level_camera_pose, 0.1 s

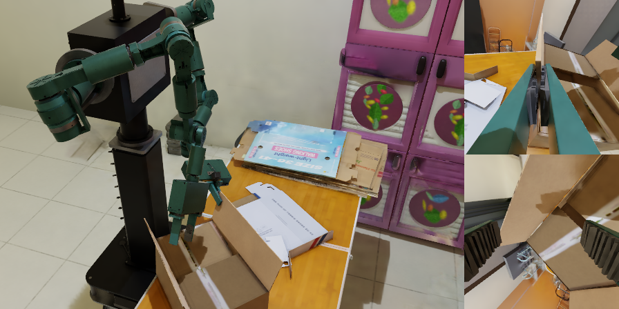R -143 934 947, -19 81 -56, 35 58 73, 80. L -39 983 1170, 41 28 -87, -82 -30 -48, 4. Camera 1211, 0 56 83, 100 0 0
R464734487481581444535558573080 L490746542541528413418470452004

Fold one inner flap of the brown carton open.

R469735488496577437514563576080 L491746543541528413418470451000
